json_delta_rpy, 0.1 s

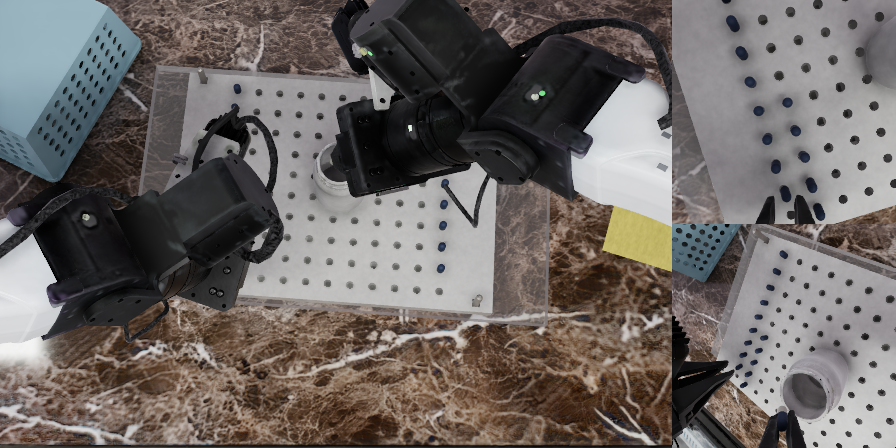R 265 -4 143, 13 53 -84, 34 -82 -46, 5. L 211 111 70, 33 -16 -93, -34 -94 4, 13. Camera 0 -4 875, 27 1 -96, 0 -100 -1

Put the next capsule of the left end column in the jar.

{"right": {"position": {"x": 0.3, "y": -0.1, "z": 0.3}, "grip": 0.02}}
